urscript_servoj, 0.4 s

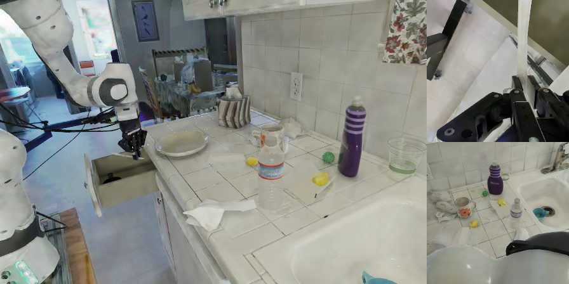R joints 31 4 3 -145 -1 149 96, 379 259 17, -1 -1 -100, 86 50 -1, 13. Camera 165 -685 460, 46 79 -41, 84 -54 -8
servoj([0.5387, 0.0626, 0.0536, -2.5330, -0.0184, 2.5933, 1.6670])
rq_move(218)

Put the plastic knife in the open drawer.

servoj([0.6794, 0.3879, 0.0994, -2.3167, -0.1055, 2.7153, 1.8814])
rq_move(254)
